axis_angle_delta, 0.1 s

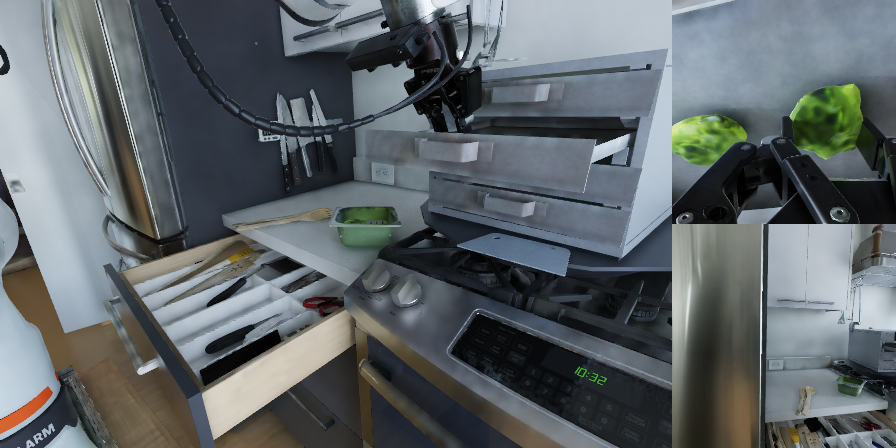R 591 -239 278, 35 -14 -93, 36 93 0, 50. Camera 60 -500 339, 66 67 -33, 69 -72 -7

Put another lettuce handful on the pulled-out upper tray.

position: 0.0 0.0 0.0; gripper: 5.4
